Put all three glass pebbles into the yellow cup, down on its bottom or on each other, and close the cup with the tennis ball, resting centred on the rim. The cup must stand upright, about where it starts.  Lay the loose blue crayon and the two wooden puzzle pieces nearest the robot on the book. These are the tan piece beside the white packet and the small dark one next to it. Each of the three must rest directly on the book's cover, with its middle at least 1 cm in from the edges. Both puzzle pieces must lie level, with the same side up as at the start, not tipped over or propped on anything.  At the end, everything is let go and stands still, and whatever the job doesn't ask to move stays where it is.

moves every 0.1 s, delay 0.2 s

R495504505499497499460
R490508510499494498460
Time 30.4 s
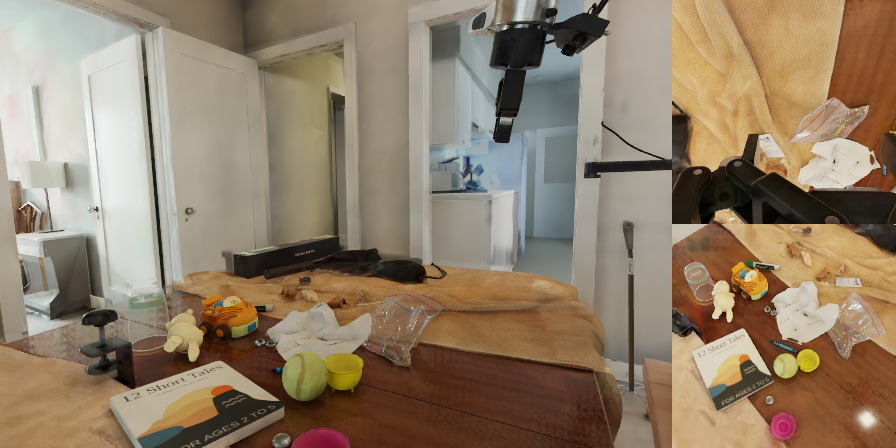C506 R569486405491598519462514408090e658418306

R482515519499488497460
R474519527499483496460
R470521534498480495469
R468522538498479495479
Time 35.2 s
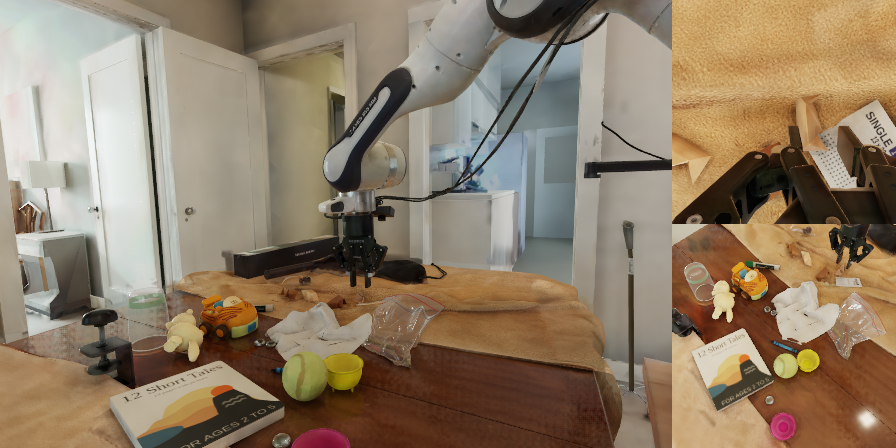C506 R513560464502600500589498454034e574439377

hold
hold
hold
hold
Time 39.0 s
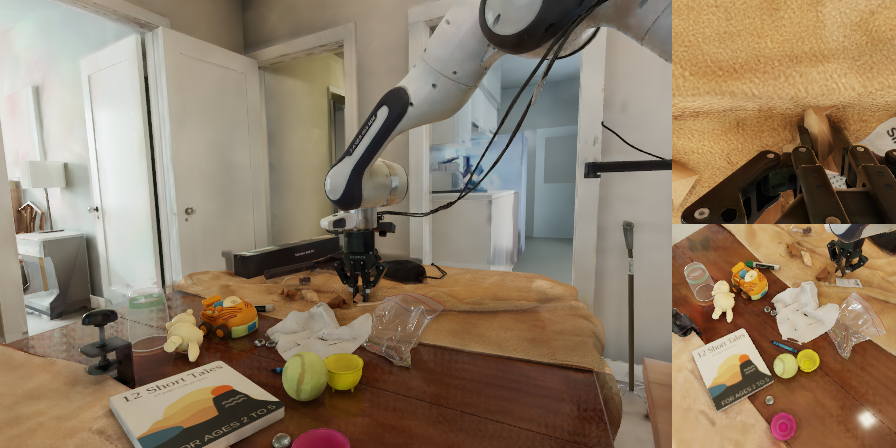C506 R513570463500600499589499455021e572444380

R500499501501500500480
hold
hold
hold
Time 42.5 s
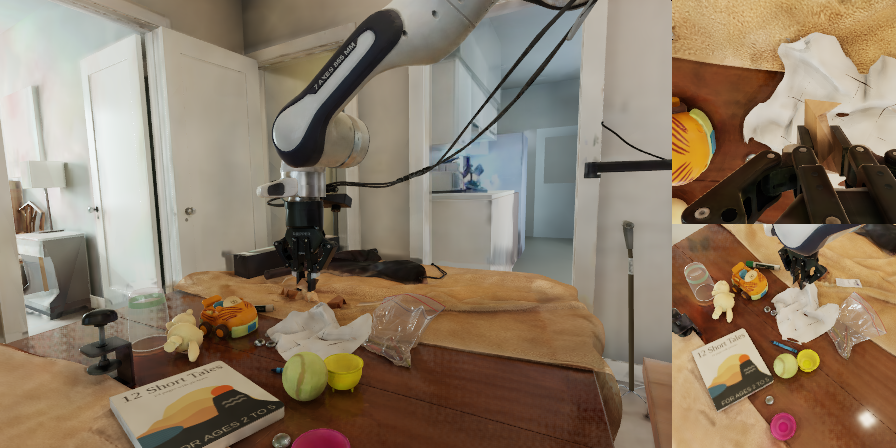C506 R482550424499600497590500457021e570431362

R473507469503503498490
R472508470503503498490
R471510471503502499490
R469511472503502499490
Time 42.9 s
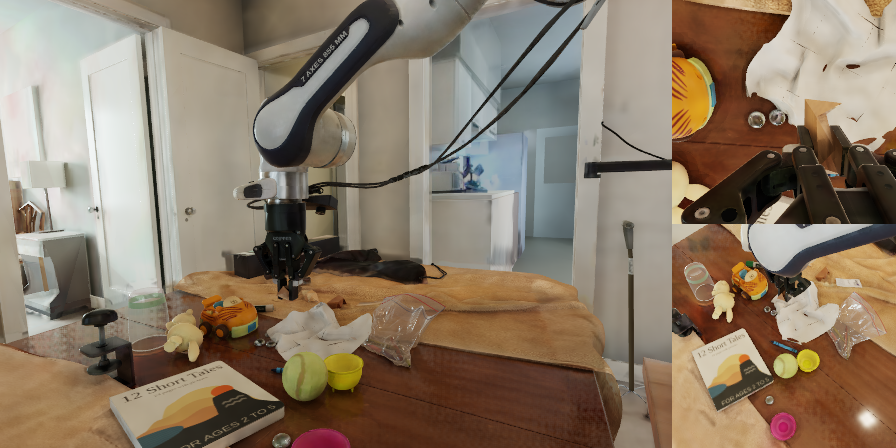C506 R475550412499600497590500457021e568432358

R467511473503503499490
R466511473503503498490
R464511473503503498490
R464511473503503498490
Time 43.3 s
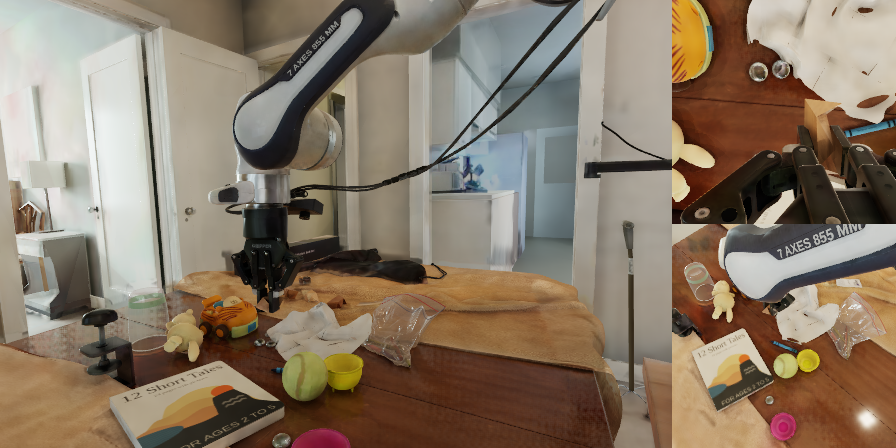C506 R468551400499600497590500457020e566433354

R465512473502503498490
R466513473502503498490
R467516473502503497490
R469519476503502497490
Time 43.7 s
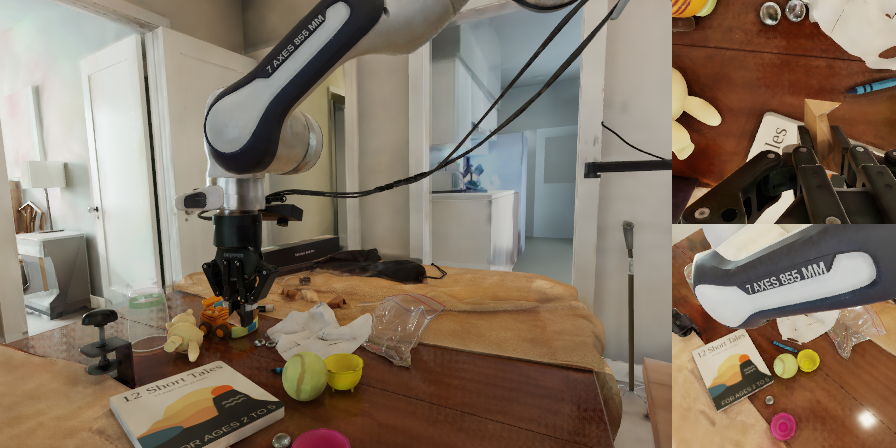C506 R459553389498600497590501457020e562436351

R476517484503502497490
R481521491503503497490
R484522496502503497490
R486523499502503497490
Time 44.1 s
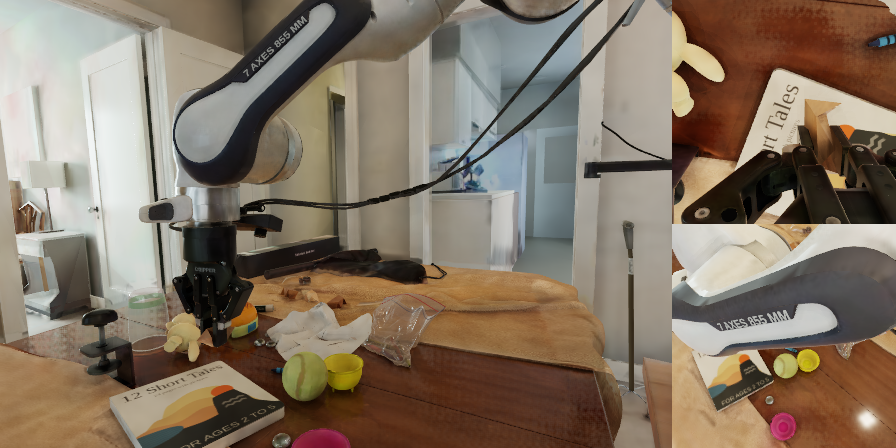C506 R452556379498600498590501457020e558440348

R487522500502503497490
R488519501502503497490
R490517502503503498490
R491516504503502498490
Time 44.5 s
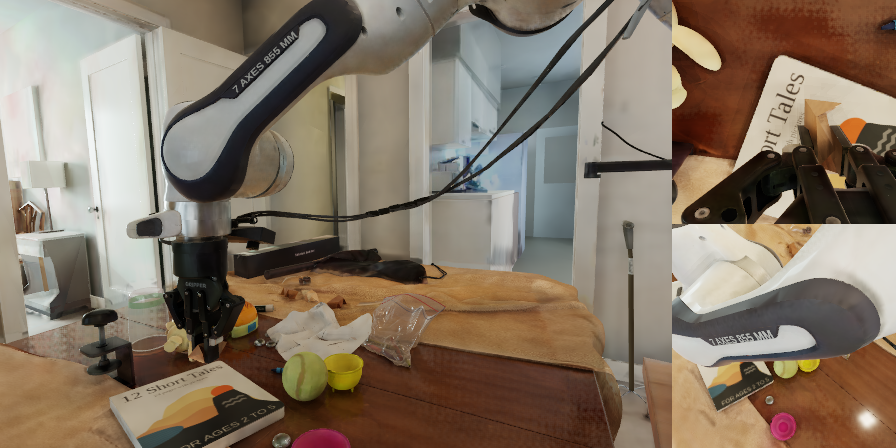C506 R450561377498600497590500457020e555443348

R492515505503502498490
R492516505503502498490
R492516505503503499490
R492514505503503499490
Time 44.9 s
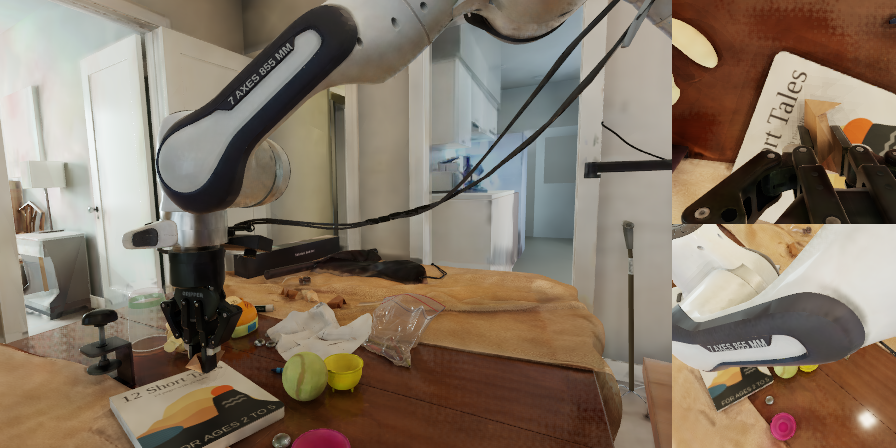C506 R449563376499600497590499457020e554445348

R492512506503503499490
R492509506503502499490
R492508506503502499490
R492507506503502499490
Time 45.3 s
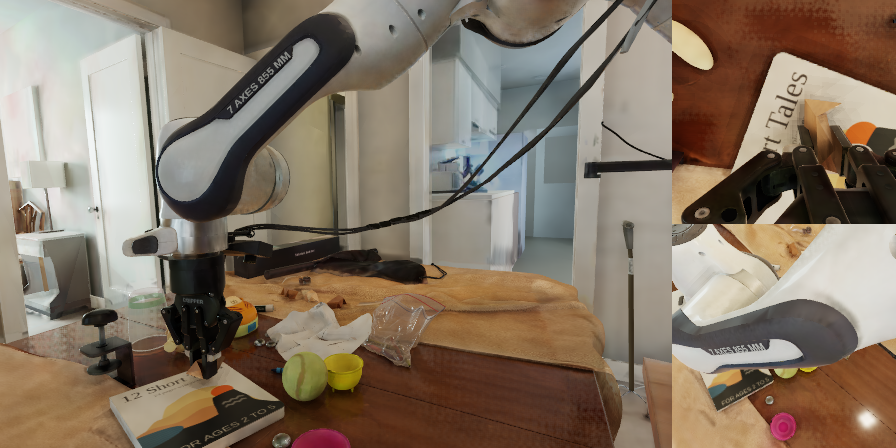C506 R449566376500600497590499456020e553447348

R492507506503502499490
R493507505502502499490
R495505503
R498502502
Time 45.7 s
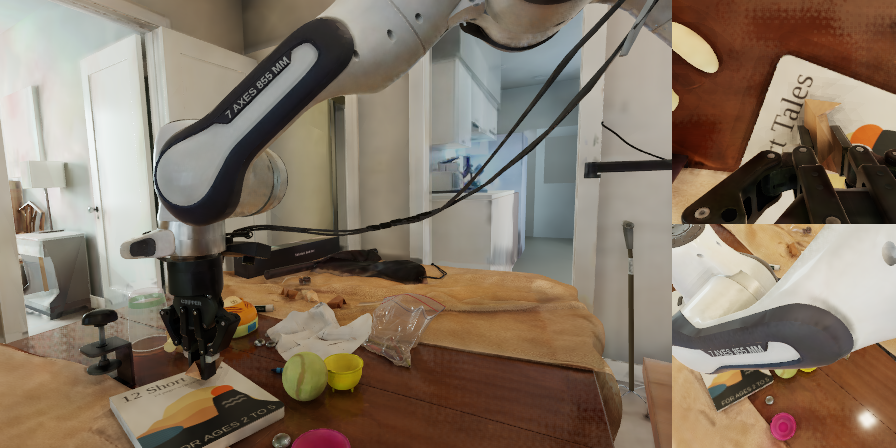C506 R448566377500600499590500456020e552448348

hold
R502499500
R503499500
R503498500
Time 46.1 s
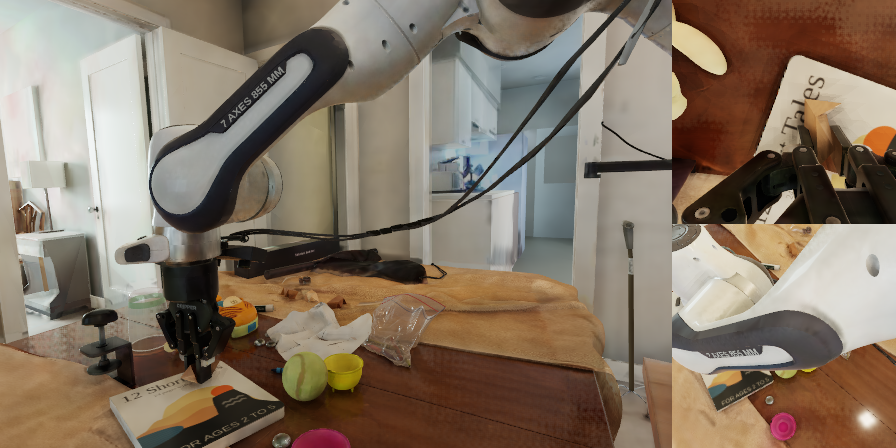C506 R447568377500600500589500455020e551450348

R502498500
R502499500
R502499500
R501499500
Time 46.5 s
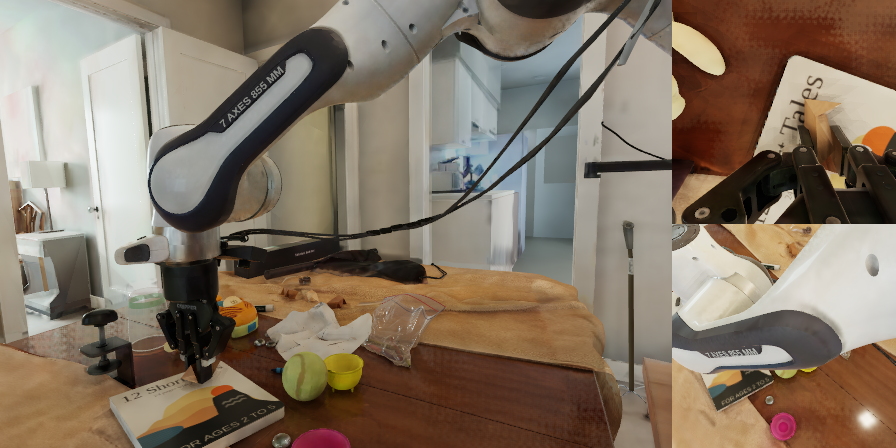C506 R447568377500600499589499455020e551450348

R501499500
R501499500
R501498500500500500523
R501498500500500500523
R501498500500500500523
R501498500500500500513
R503490499
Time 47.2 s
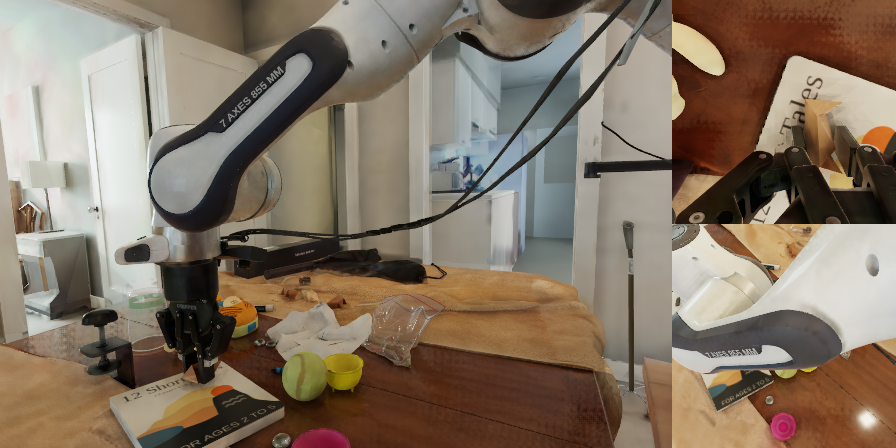C506 R447568377501600499589499455035e551450348

R504482499
R506472504
R509465510
R517469521
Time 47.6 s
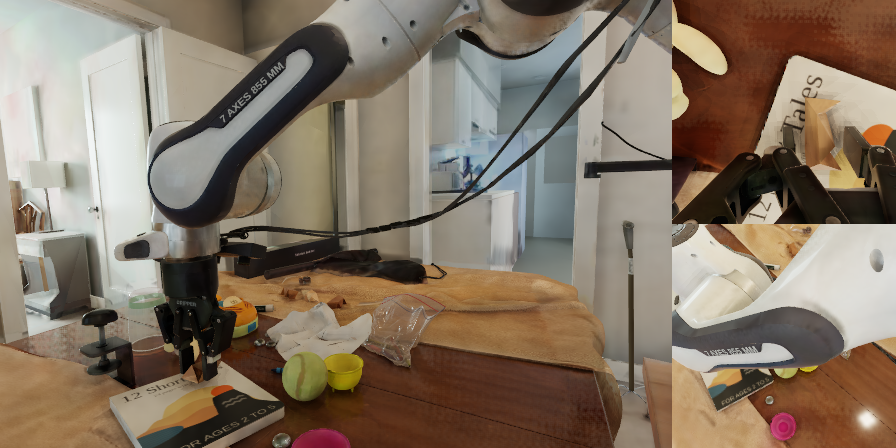C506 R447566377500600500589499454043e552449348

R524477529
R530487535
R533494538
R534498538
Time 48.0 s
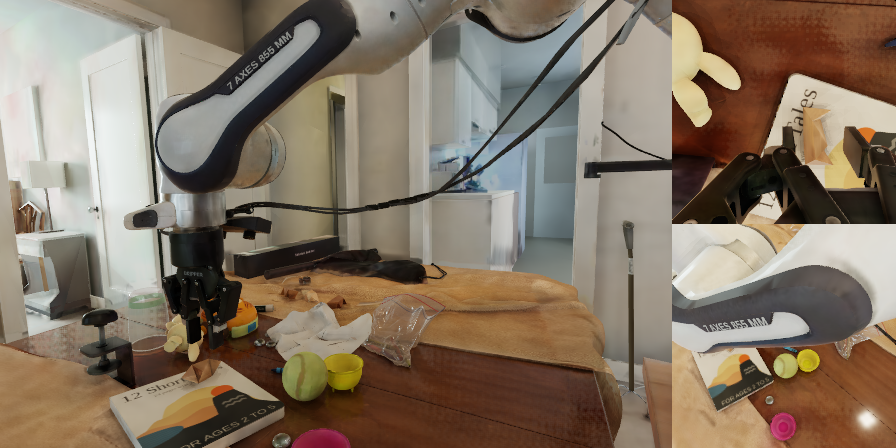C506 R449556383500600501588500453043e555444350

R532498537499497501500
R530498536499497501500
R529498536499497502500
R527498536500497503500
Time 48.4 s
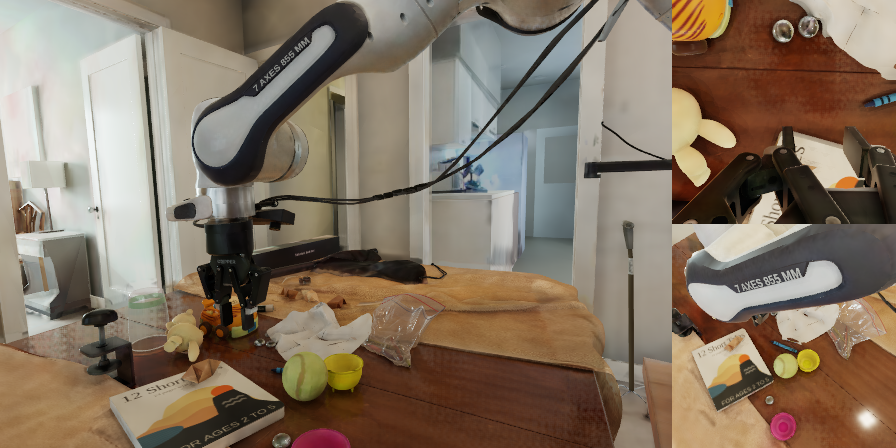C506 R458555396502600500588498452043e559441354

R527498536500497503500
R527498536500497503500
R526498536500497503500
R526498536500497503500
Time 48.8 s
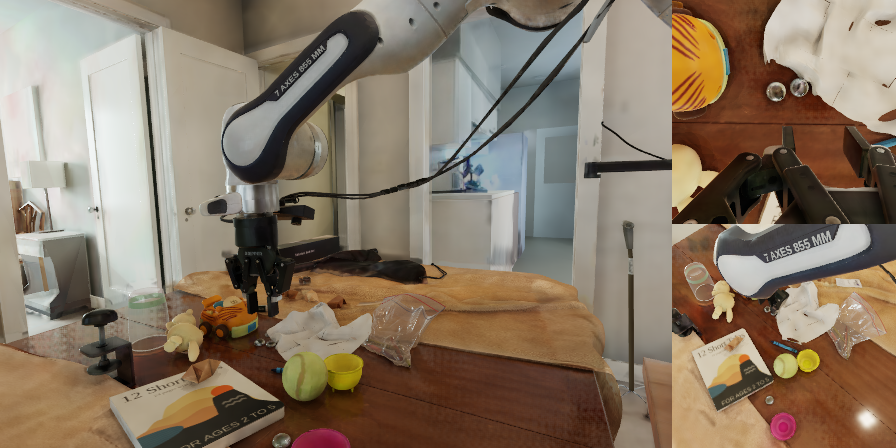C506 R467555408503600500588497452043e562438358

R525498536500497503500
R525499536500497503500
R525499536499497503500
R525499536499497503500
